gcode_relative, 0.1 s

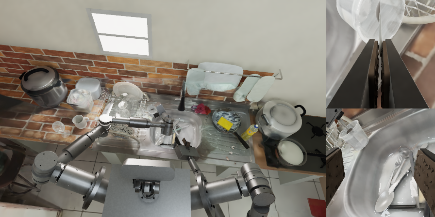R 351 -157 137, 87 35 -35, 12 -84 -53, 56. L 569 8 146, 64 27 -72, 54 52 67, 2. Camera -124 -40 1328, 51 1 -86, 6 -100 3

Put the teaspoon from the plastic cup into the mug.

T1 G91 G1 X0.0 Y0.0 Z0.0 A0.0 B0.0 C0.0 S56.3
T2 G91 G1 X-3.0 Y-2.4 Z17.7 A0.0 B0.0 C0.0 S0.0
